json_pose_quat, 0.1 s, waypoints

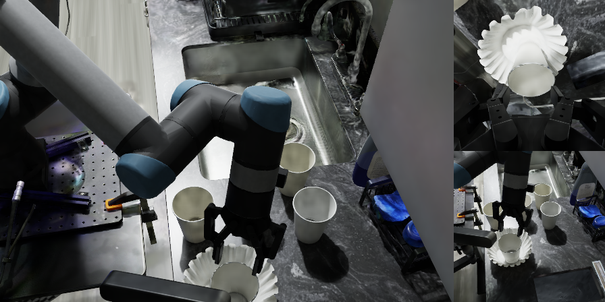R 461 -445 159, -23 -40 -89, 86 -50 1, 58. Camera 369 -813 902, 13 63 -77, 98 -20 0
{"arm": {"position": [0.461, -0.445, 0.159], "rotation": [0.121, 0.843, 0.483, -0.204], "gripper": 0.058}}

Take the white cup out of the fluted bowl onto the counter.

{"arm": {"position": [0.460, -0.446, 0.156], "rotation": [0.120, 0.843, 0.483, -0.206]}}
